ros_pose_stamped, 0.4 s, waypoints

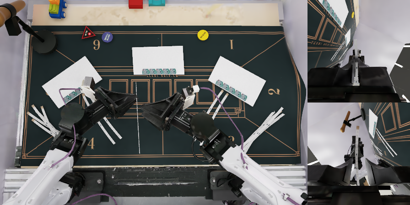R 262 33 204, 54 81 -24, -40 0 -91, 45. L 305 82 192, 63 -72 -28, 40 0 91, 8. Camera 209 17 813, 12 -1 -99, -1 -100 1
right_pose: {position: {x: 0.2615, y: 0.0333, z: 0.2045}, orientation: {x: -0.704, y: 0.354, z: -0.077, w: 0.611}}
right_gripper: {position: 0.0451}
left_pose: {position: {x: 0.3047, y: 0.0817, z: 0.1921}, orientation: {x: 0.697, y: 0.393, z: 0.123, w: 0.587}}
left_gripper: {position: 0.0084}

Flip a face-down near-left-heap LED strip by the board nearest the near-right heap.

right_pose: {position: {x: 0.2688, y: 0.0479, z: 0.2098}, orientation: {x: -0.698, y: 0.347, z: -0.084, w: 0.620}}
left_pose: {position: {x: 0.3051, y: 0.0826, z: 0.1921}, orientation: {x: 0.698, y: 0.393, z: 0.124, w: 0.585}}
left_gripper: {position: 0.0000}
